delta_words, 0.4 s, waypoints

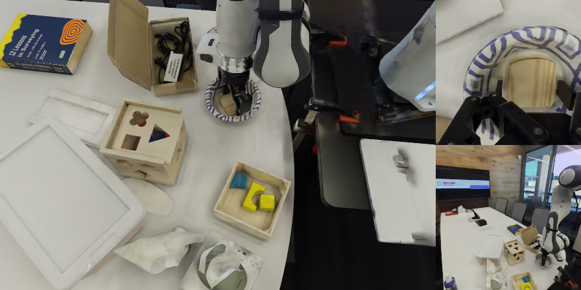R 36 668 464, 0 100 1, 44 0 -90, 75. Camera 679, -1 90 45, 100 1 0

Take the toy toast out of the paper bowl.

R right 1 down 1 tipaway 0 close 4
